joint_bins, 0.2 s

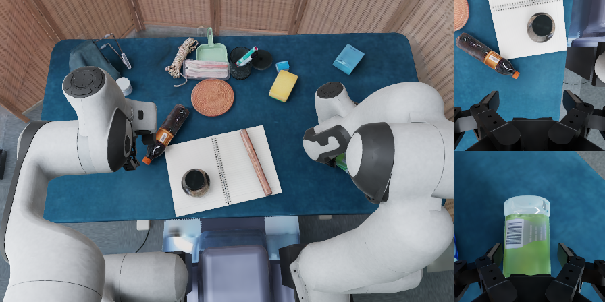R joints -2 13 -7 -149 -34 144 107, 348 -362 39, -28 -31 -91, -76 65 1, 73. L joints 0 -43 0 -156 0 113 44, 318 252 310, 0 0 -100, -100 -2 0, 85. Camera 19 35 1126, 32 -2 -95, -6 -100 0

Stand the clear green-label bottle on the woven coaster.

128 128 128 128 129 127 128 95 128 128 128 128 128 128 128 255
